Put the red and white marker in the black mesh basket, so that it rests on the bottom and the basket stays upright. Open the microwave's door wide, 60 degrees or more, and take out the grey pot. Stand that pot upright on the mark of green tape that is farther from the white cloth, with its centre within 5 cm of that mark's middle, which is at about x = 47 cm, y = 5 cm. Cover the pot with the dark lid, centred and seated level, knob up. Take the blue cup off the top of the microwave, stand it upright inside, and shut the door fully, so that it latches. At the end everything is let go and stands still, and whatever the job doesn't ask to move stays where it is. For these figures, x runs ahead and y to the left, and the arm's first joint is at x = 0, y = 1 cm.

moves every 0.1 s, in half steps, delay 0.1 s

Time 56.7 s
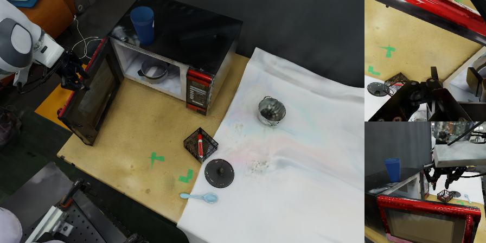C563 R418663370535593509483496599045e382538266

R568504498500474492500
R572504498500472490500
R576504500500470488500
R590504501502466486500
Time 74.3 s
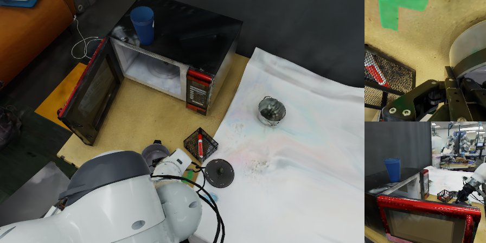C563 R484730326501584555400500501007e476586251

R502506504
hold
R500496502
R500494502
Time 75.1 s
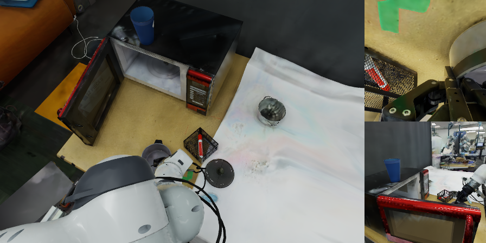C563 R485732327500583556400500501007e477588251

R500496498
R500496498
R500496498
R500496498
R500498496
R500498496
R500498496
hold
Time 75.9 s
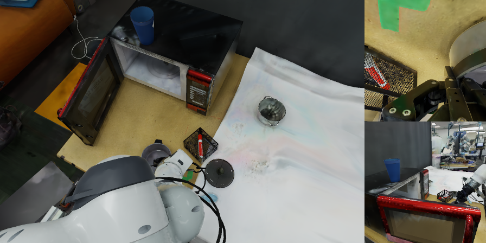C563 R485731327501583556400500501007e477588250

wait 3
R498498500498502500540
R498498500498502500540
R498498500498500500540e500496498
R500502500498500500532e500498498
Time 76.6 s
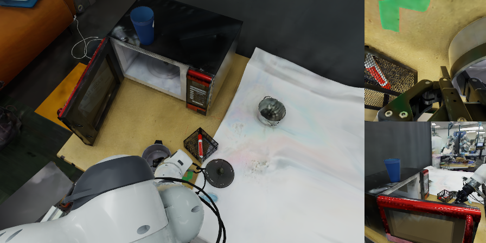C563 R485731327501583556400500502023e477587250

R500462476494506500523
R500422452488510500513
R518400438482520502500
R534390428476530504500e430350472
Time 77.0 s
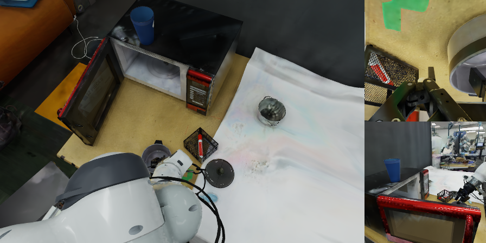C563 R485724324503584554400500506051e474580250

R554420438472540508500
R562448454470544510500
R568476472470546512500
R574496486472548512500
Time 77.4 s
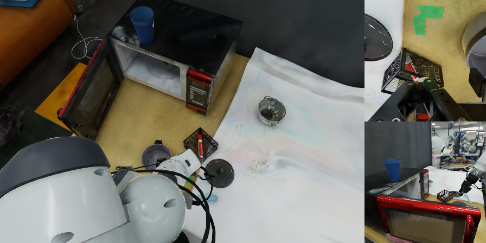C563 R496714315511590541404499527051e466565250

R582506495472546512500
R594510499470544512500
R578512502476532510500
R582512501478526512500
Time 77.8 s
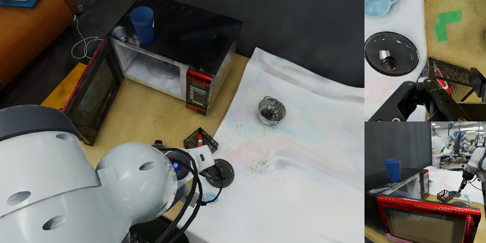C563 R507714314514596526412500548051e461561256

R586516497478524514500
R592518493476524516500
R572518498482518512500
R562524504486512512500
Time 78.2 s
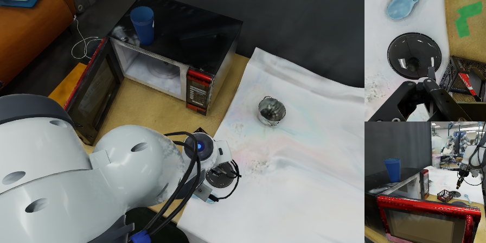C563 R519712312511598514418501558051e460561259

R550532506488510514500
R548536506488508514500
R546536506488508512500
R542534508490506512500
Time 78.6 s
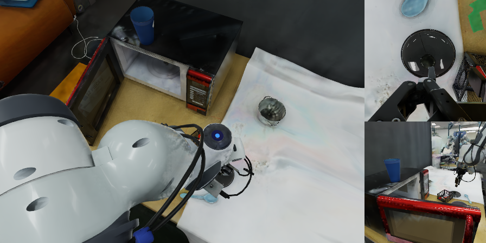C563 R526712312508599509421501561051e461562260

R534534508492506510500
R528532508494506510500
R526532506494504510500
R524532506494504510500
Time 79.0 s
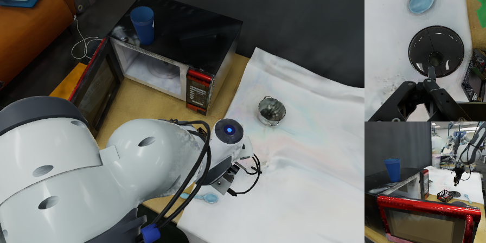C563 R530712312506600505422501563051e462565261

R524530506494504510500
R518530506494504508500
R512530506496502506500
R506530506498502506500
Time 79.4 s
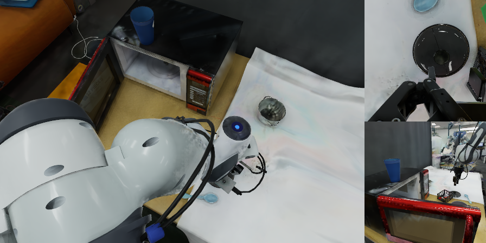C563 R533713312504600503423501564051e463566261

R502530506498500506500
R502528504498500506500
R502528504498500506500
R502524504
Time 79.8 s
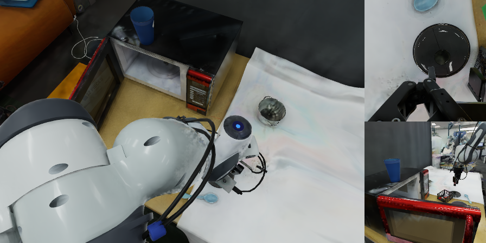C563 R533714312504600503423501564051e464567262

R502518504
R502510502
hold
hold
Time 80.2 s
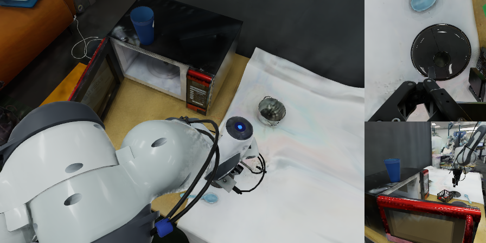C563 R533717313502600502424500565051e465570262

R500494498
R498494498
R498496498
R496496498
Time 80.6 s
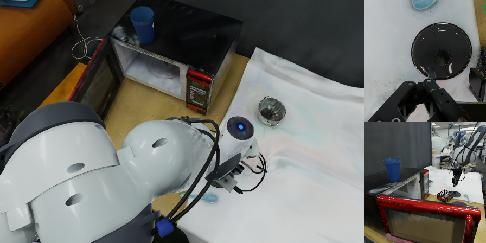C563 R533717313502600502423500564051e465570262

R496496498
R496496498
R496496498
R496496498
R496496498
R496496498
R496496498
R496496498
R496496498
R498498498
hold
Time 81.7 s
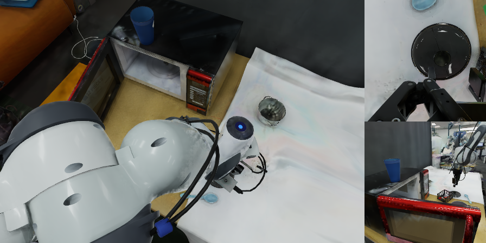C563 R533716313502600502423500564051e465570262

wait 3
R502526500
R504550498
R506570500
R510580504
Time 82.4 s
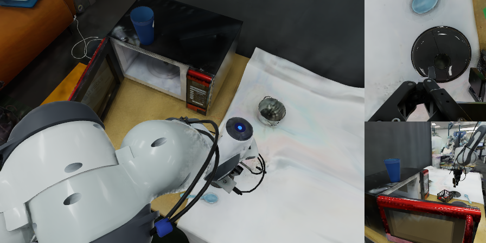C563 R531719311501600501423500564051e465571263

R518578510
R522560514
R526552516504500496500
R526546516504500494500
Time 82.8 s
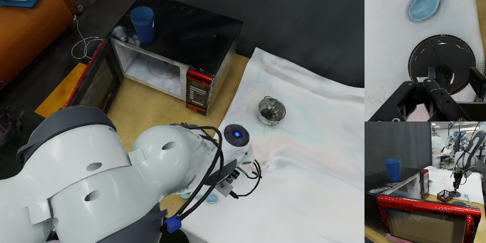C563 R531726310499600501424499564051e467575264

R526544516504500494500
R524544514504500494500
R522544514
R522542514
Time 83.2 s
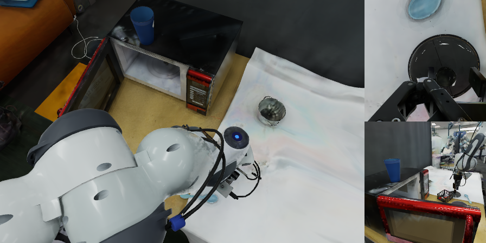C563 R531729310500600501424499565051e469578264

R522542514
R522536514
R520532514
R520526514
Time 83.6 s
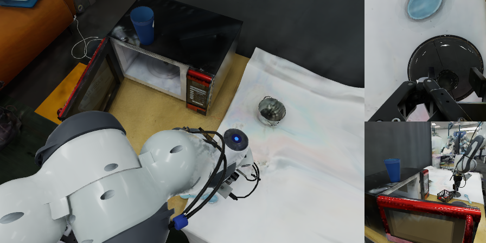C563 R532732310500600501424499565051e469580265

R520522514
R520522514
R518522514
R516520510
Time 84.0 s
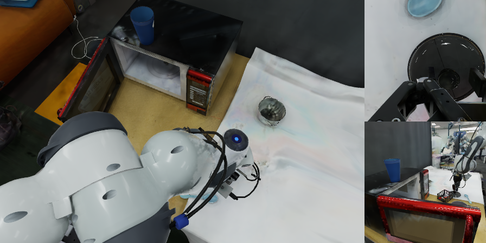C563 R533733311501600502424499565051e470582265

R510516506
R508508504
R504502500
hold
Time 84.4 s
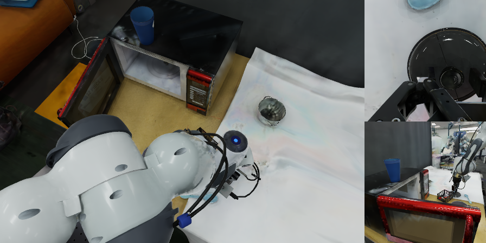C563 R534735312502600503423500564051e471584266

R500494498
R498494498
R496496498
R496496498
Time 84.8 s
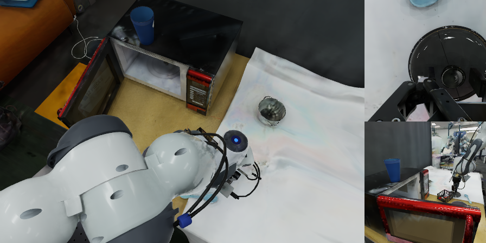C563 R534735312502600503423500564051e471585266

R496496498
R496496498
R496496498
R496496498
R496496498
R496496498
R496496498
R496496498
R496496498
R496496498
R498498498
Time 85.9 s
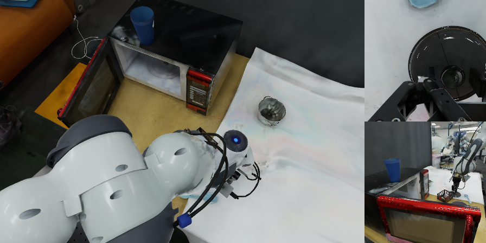C563 R534735312502600503424500565051e471584266

hold
R498500500500500502460
R500500500500500502460
R500500500500500502460
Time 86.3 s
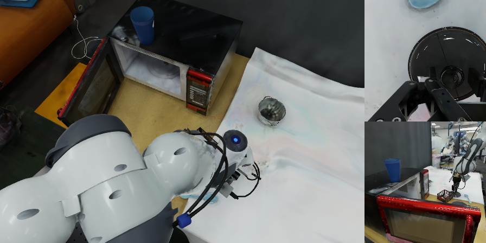C563 R534735312502600503424500565038e471584266

R500500500500500502463
R500500500500500502469
R500500500500500502469
R500500500500500500469
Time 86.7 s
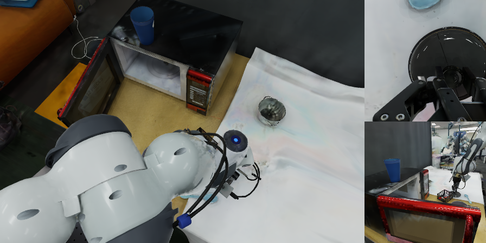C563 R534735312502600502424500565031e471584265

hold
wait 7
R506456492
R512410484
R512368476
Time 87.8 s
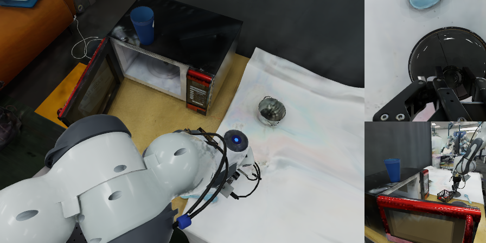C563 R535733312502600503424500565031e470582265

R504342468
R466366474
R430402486
R404440497
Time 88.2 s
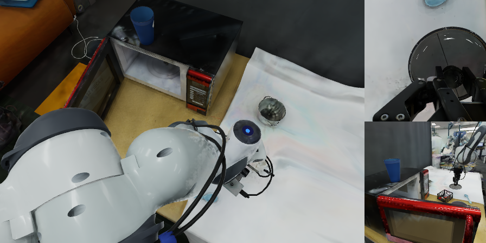C563 R537714310504600503424501565031e466570260

R390472507
R390490513
R394498519
R424498514
